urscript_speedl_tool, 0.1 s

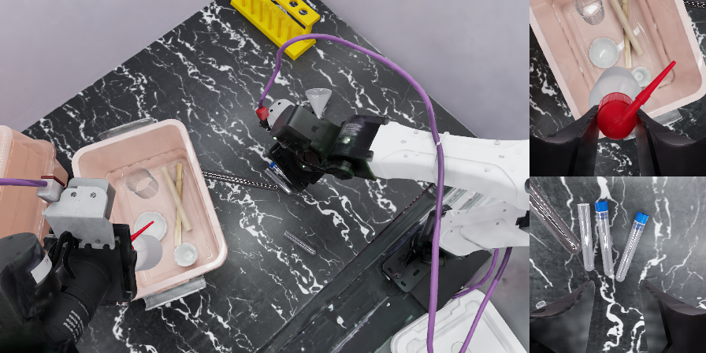R 75 709 239, -29 91 31, 72 -1 70, 44. L -200 518 53, 1 74 67, 100 2 -3, 33. Camera 776, 0 95 30, 100 -1 0

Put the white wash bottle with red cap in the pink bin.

speedl(in_tool([0.000, 0.000, 0.000, 0.00, 0.00, 0.00]), a=5) # right
rq_move(134) # right
speedl(in_tool([-0.093, -0.016, 0.105, -0.04, -0.21, 0.01]), a=5) # left
rq_move(200) # left
